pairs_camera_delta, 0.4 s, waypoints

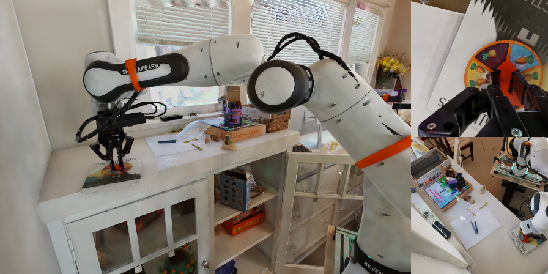R -298 93 669, 2 96 29, -71 22 -67, 24. Camera 697, -2 -96 -29

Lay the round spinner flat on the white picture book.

position x=+7 y=-24 z=-3 rotation rx=+0.2 ry=+0.1 rz=+0.1 grip=+6
